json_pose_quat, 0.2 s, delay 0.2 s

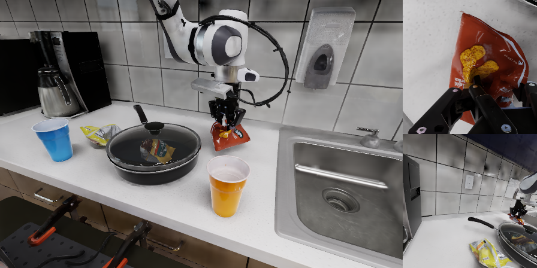R 598 -188 72, 0 0 -100, 46 89 0, 41. Camera 3 -312 370, 84 29 -46, 34 -94 1
{"arm": {"position": [0.598, -0.188, 0.072], "rotation": [0.001, -0.238, -0.971, -0.001], "gripper": 0.041}}

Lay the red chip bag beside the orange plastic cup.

{"arm": {"position": [0.547, -0.244, 0.073], "rotation": [0.001, -0.332, -0.943, 0.000]}}
